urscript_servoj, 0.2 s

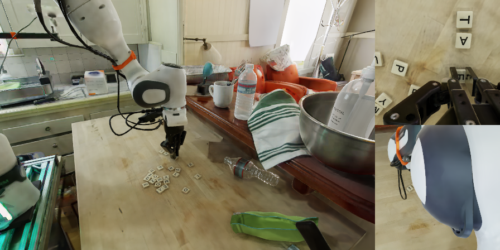R joints 2 19 -3 -132 2 151 55, 526 -13 17, 0 0 -100, 85 52 0, 17. Camera 307 -601 478, 38 80 -46, 91 -42 1
servoj([0.0315, 0.3266, -0.0556, -2.3008, 0.0412, 2.6312, 0.9561])
rq_move(206)

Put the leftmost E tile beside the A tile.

servoj([0.0335, 0.3367, -0.0578, -2.2972, 0.0413, 2.6407, 0.9653])
rq_move(255)
